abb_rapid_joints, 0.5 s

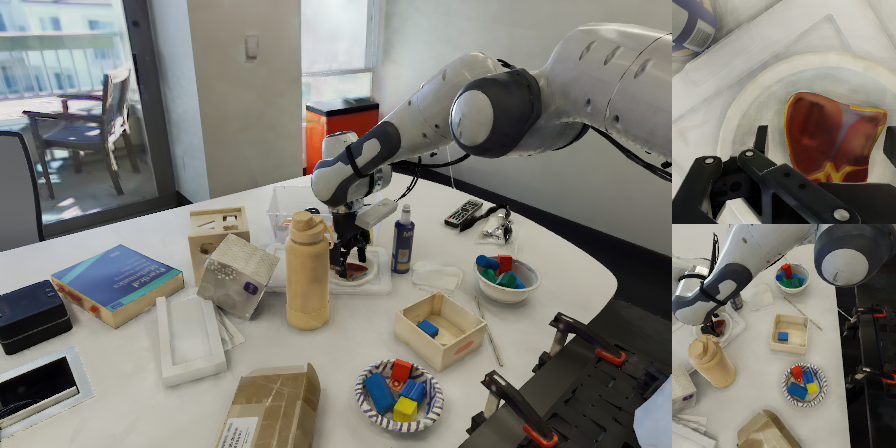R joints -11 80 4 -53 -9 123 -19, 699 -112 22, -17 -3 -98, -23 97 1, 83. Camera 44 529 639, 66 -59 -47, -65 -76 2
MoveAbsJ [-10.6,79.6,4.0,-52.5,-8.8,122.8,-18.7], vmax, fine, tool0;
g_MoveTo 83.4;

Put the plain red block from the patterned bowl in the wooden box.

MoveAbsJ [-10.9,74.9,4.1,-57.5,-8.8,123.0,-18.5], vmax, fine, tool0;
g_MoveTo 82.7;
